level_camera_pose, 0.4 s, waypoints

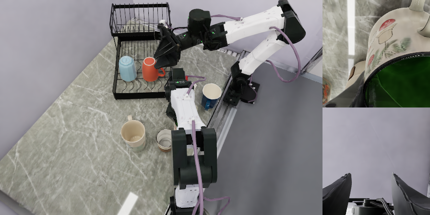R -19 521 494, -90 0 -45, 0 100 1, 45. L 52 756 392, 9 96 25, 92 1 -39, 7. Camera 862, -1 86 51, 100 1 0
R495630374410500455500600501045 L513689348509596525592501461007

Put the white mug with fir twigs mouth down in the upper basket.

R497633373412502452502600500045 L512658358509566574578542453000
